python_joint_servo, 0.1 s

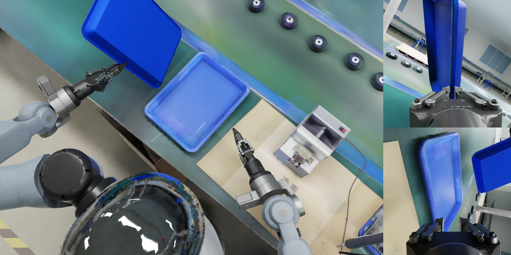R joints -47 38 -18 123 -54 8 -19, 388 38 123, 47 79 -39, 10 40 91, 29. L joints 149 -48 -78 -121 -94 -16 33, 314 434 219, 98 -20 -10, -12 -85 51, 9. Camera 80 -36 1093, 23 19 -95, 64 -77 0
right.servo_j([-0.816, 0.658, -0.313, 2.155, -0.947, 0.137, -0.340])
right.gripper.move(0.029)
left.servo_j([2.596, -0.843, -1.363, -2.105, -1.638, -0.277, 0.568])
left.gripper.move(0.009)

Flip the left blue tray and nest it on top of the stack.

right.servo_j([-0.818, 0.657, -0.314, 2.154, -0.949, 0.138, -0.342])
right.gripper.move(0.030)
left.servo_j([2.570, -0.798, -1.379, -2.129, -1.493, -0.324, 0.464])
left.gripper.move(0.000)
